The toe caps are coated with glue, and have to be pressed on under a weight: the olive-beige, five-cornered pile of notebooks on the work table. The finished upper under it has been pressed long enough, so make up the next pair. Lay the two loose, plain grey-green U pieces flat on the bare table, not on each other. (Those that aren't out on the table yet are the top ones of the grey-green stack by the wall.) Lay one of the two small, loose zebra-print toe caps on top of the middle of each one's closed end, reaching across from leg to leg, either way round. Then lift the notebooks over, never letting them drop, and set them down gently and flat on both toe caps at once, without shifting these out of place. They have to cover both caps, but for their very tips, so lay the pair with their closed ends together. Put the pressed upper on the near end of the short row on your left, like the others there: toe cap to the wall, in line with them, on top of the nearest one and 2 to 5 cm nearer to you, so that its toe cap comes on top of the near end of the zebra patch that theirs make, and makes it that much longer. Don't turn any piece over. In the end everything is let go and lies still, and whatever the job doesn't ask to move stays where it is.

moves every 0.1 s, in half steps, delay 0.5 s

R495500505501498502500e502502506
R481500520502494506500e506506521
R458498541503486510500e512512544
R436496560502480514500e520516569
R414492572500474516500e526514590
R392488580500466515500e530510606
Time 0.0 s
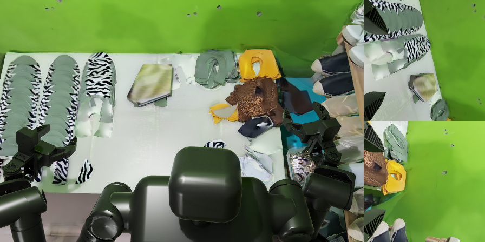C571 R597744350479526594597498522095e587767229 L402744326531558576592502461095e408737209

R376484583497462511500e532502620
R362486578493458506500e533490630
R358488571491458498500e534476634
R361498560487458491500e533462632
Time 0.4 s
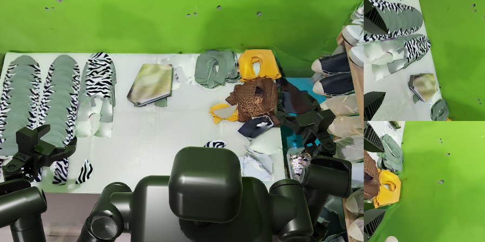C571 R585743360464523591593507535095e591769240 L402744326531558576592502461095e408737209

R377508549485462483500e534448628
R399518541483468476500e534436619
R427530535483474469500e533426609
R457536531482480466500e531418595
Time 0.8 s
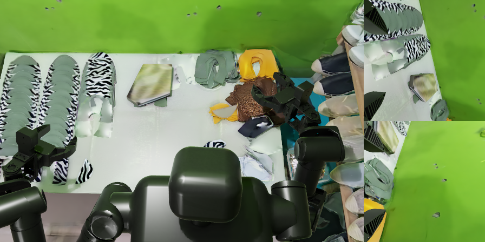C571 R558741376439524576579513559095e597767264 L402744326531558576592502461095e408737209

R487542529481488462500e527416582
R514540529483496463500e525416568
R535534528484500465500e525422551
R549530526487504468500e520430540
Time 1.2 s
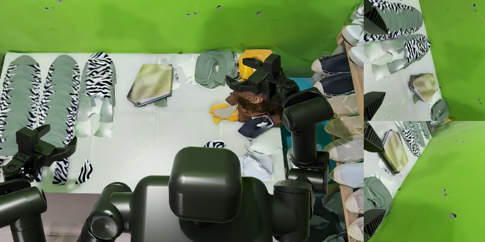C571 R537745384429542556565510575095e604755288 L402744326531558576592502461095e408737209

R550520521491506476500e516444527
R544516515491506482500e513458517
R530508510495504489500e507474510
R512502505e504488505
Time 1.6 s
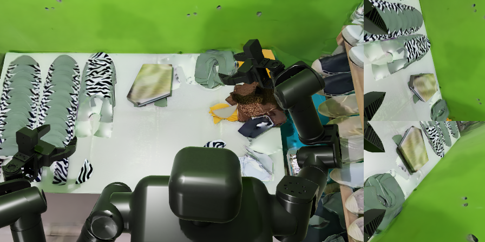C571 R538753389440566545563504578095e609740302 L402744326531558576592502461095e408737209

R504502501
hold
hold
hold
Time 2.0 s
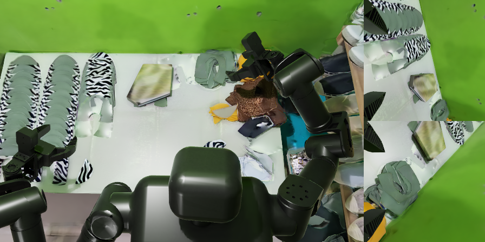C571 R546756392451576543566500576095e612731306 L402744326531558576592502461095e408737209

hold
hold
hold
R500508506499512498493
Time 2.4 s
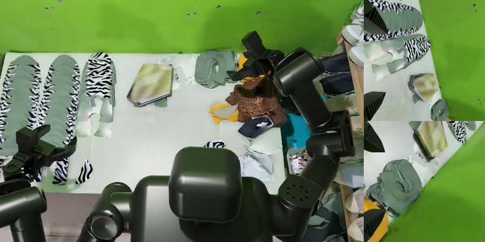C571 R547756392451576543566500575095e611730307 L402744326531558576592502461095e408737209

R499518511499524498493
R493524512499530498485
R503528518499536496488
R499532517498540499482
R497536518498542499487
R496538516496542499483
R494538514496540499488
R492538515496538499489e491510498
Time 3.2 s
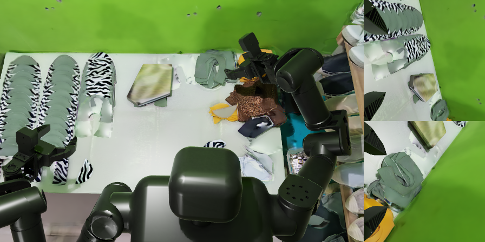C571 R547760395463577552579497561082e607733308 L402744326531558576592502461095e408737209

R494534514498536499493e506498498
R504536513498536492500
R493536510497536497500
R486538510496534499500
